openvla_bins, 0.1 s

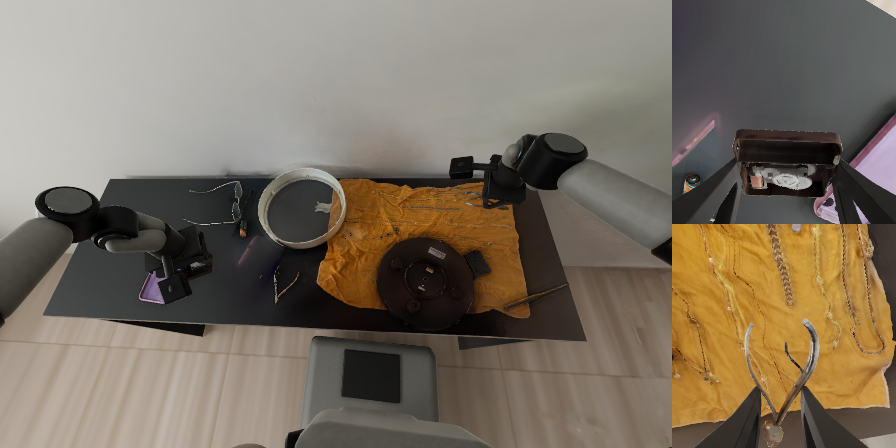R 344 -53 627, 8 45 89, 30 -86 41, 24. L -304 89 609, 10 50 86, -92 37 -10, 54. Base. Camera 631, -7 -45 -89

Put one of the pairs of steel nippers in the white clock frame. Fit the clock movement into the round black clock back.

128 128 128 128 128 128 0 140 128 127 131 130 132 36 128 128 128
